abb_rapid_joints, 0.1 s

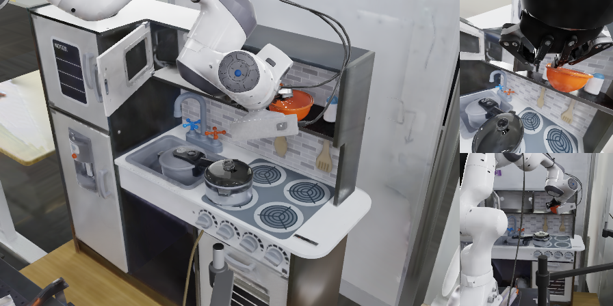R joints -5 30 -32 -101 90 124 -125, 708 -290 258, 77 35 -53, 51 -84 18, 36. Camera -218 -887 778, 68 52 -52, 60 -80 0
MoveAbsJ [-5.2,29.8,-32.3,-100.6,89.9,124.5,-125.2], vmax, fine, tool0;
g_MoveTo 35.8;

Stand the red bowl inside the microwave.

MoveAbsJ [-5.1,29.9,-32.2,-100.5,90.1,125.6,-125.4], vmax, fine, tool0;
g_MoveTo 35.7;
